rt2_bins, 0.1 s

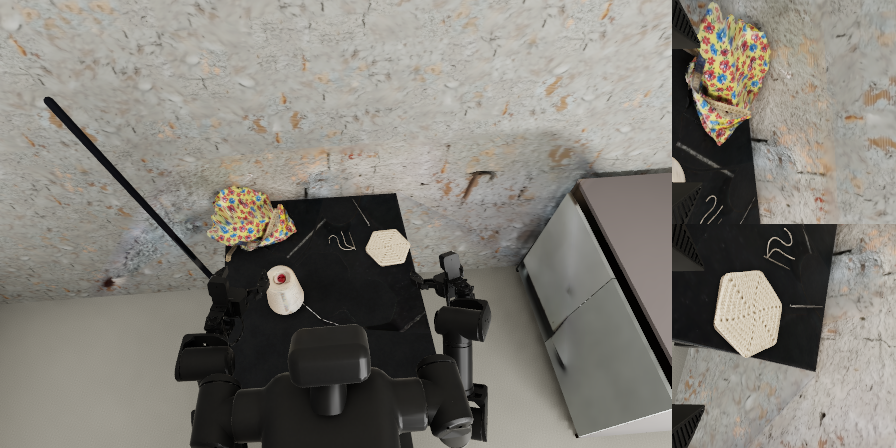R 477 -340 134, 77 23 -60, 28 -96 -1, 108. L 457 231 252, 92 -16 -37, -17 -98 0, 108. Camera -164 -20 1360, 56 -2 -83, -7 -100 -2

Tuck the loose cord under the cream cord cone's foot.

0 128 128 128 128 128 128 0 118 120 126 130 134 121 0
